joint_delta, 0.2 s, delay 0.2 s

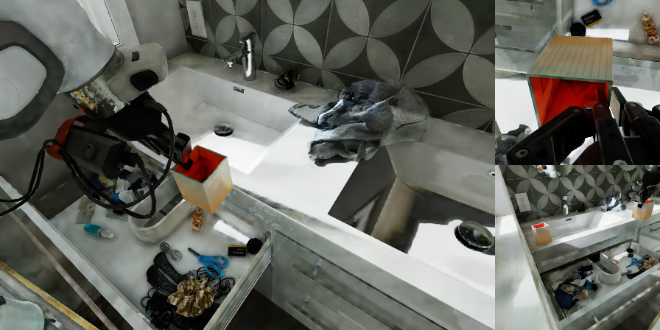R joints -9 -34 -25 -163 -31 150 -3, 362 -215 112, 30 -21 -93, 11 98 -18, 7. Camera 111 -489 444, 62 35 -71, 44 -89 -5

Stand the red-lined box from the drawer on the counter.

R554627441634563479440501
